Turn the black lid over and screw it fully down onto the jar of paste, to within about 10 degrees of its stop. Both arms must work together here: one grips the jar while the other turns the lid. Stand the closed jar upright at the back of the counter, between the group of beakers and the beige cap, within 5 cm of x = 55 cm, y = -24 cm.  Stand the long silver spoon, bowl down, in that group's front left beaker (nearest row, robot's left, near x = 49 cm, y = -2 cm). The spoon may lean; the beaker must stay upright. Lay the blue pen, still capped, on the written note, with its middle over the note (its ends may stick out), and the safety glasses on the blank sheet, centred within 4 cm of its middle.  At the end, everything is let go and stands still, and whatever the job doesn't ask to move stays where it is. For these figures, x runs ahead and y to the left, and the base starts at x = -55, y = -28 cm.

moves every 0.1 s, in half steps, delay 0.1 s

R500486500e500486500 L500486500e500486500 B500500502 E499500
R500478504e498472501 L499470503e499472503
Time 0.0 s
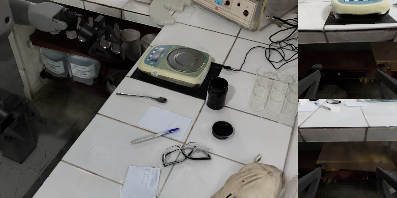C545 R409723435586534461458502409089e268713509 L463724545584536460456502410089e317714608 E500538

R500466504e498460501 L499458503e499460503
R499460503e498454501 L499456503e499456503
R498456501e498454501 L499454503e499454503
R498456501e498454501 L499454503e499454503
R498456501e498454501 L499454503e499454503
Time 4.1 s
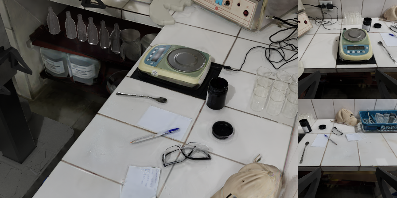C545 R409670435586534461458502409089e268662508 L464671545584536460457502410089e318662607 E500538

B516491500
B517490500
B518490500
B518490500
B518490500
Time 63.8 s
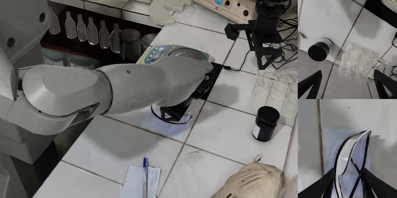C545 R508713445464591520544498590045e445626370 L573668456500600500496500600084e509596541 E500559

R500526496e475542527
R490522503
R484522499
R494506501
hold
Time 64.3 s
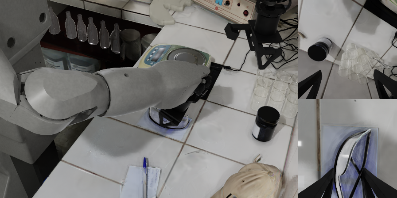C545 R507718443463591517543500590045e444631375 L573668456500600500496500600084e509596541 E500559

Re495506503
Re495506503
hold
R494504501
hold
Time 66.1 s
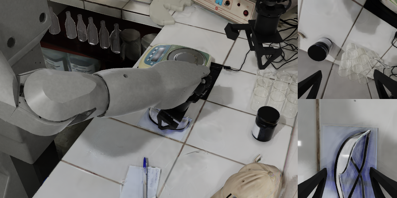C545 R507718443464592517542500591069e443632374 L573668456500600500496500600084e509595541 E500559

R502456499
R503440496
R505426491
R500420487
R490422480
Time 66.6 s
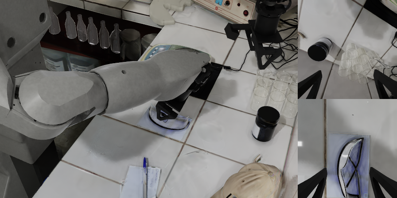C545 R506704444463591518542499591069e443628369 L573668456500600500496500600084e509595541 E500559

R482426477
R485444478
R490460480e508458461
R497480488e511466477
R505488491
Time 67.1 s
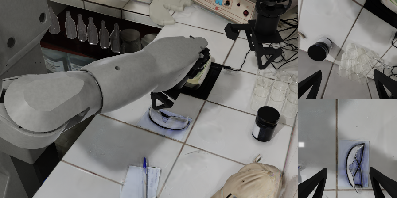C545 R502692440463591517542500591069e443623360 L573668456500600500496500600084e509595541 E500559

R506490499
hold
hold
hold
hold
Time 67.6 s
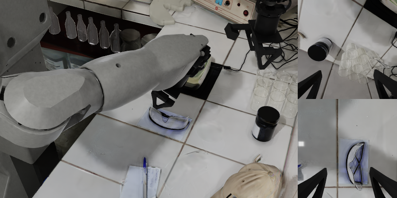C545 R503691440464591518543499590069e444621359 L573668456500600500496500600084e509595541 E500559

hold
hold
hold
hold
hold
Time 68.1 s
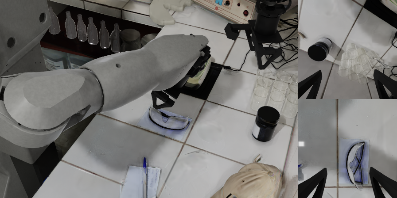C545 R503691440464592518543499590069e443621359 L573668456500600500496500600084e509595541 E500559

hold
hold
hold
hold
hold
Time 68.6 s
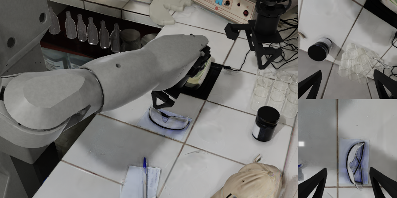C545 R503691440464592518543499590069e443621359 L573668456500600500496500600084e509595541 E500559

done
